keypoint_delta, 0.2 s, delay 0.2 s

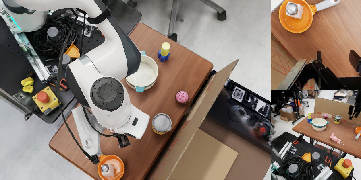R -51 902 163, 1 100 -4, -37 4 93, 55. Camera 1041, 0 95 31, 100 0 0

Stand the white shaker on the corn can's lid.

R478509445498501504516500500
